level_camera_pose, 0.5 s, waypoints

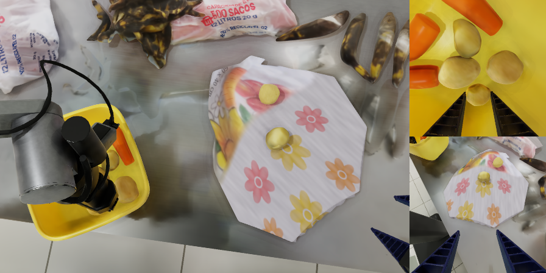R 280 664 41, -51 74 43, 64 0 77, 61. L -203 805 75, 3 99 -10, 92 -7 -38, 41. Camera 838, 0 97 24, 100 0 0
R570666260449574543564500577061 L449701269503599490592493462041

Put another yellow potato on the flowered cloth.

R570666260449574543564500577062 L466673273517598500576486437028
